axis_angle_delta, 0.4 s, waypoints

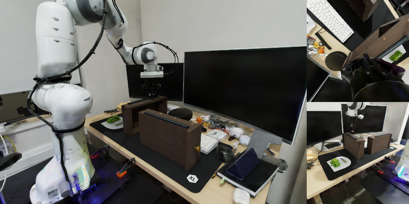R 563 91 217, 0 0 -100, -65 76 0, 6. Camera -164 -589 488, 70 65 -29, 67 -74 -3

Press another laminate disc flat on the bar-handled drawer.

position: 0.2 0.0 -0.9; rotation: 0.01 0.08 1.00 0.2; gripper: 0.0
